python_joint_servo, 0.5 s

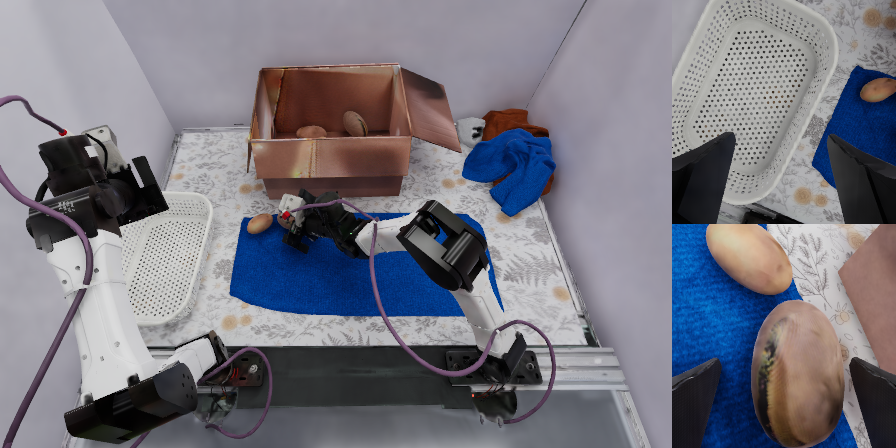R joints 49 130 74 33 -14 -24, 369 156 36, 41 83 -37, 90 -31 30, 92. L joints 23 64 83 -62 0 0, 249 411 303, 68 29 -68, 39 -92 0, 69. Camera -126 23 852, 51 2 -86, 0 -100 -2
right.servo_j([0.854, 2.266, 1.296, 0.582, -0.242, -0.413])
right.gripper.move(0.092)
left.servo_j([0.394, 1.117, 1.454, -1.084, -0.004, 0.003])
left.gripper.move(0.069)

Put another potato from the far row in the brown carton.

right.servo_j([0.854, 2.258, 1.301, 0.567, -0.236, -0.413])
right.gripper.move(0.019)
